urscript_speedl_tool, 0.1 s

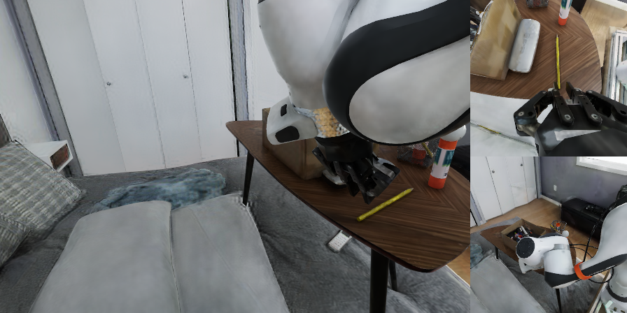R 196 258 396, 42 87 26, 53 -1 -85, 24. Camera 319, -2 42 91, 100 5 0

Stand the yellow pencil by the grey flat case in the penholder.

speedl(in_tool([0.009, 0.003, 0.058, 0.00, 0.00, 0.00]), a=5)
rq_move(187)
